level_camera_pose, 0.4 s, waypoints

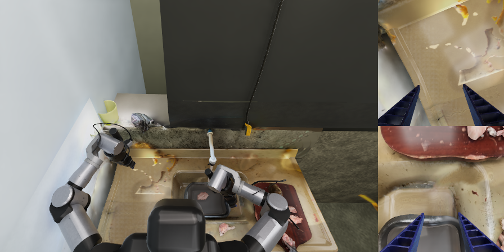R 289 1071 441, 51 86 -1, -1 0 -100, 57. L -341 954 591, 7 97 23, 95 1 -32, 76. Camera 1123, 1 72 69, 100 -2 0
R572768360551586499499500400057 L415739398507597523595501468076

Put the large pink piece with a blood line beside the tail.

R535775377539592501501500400059
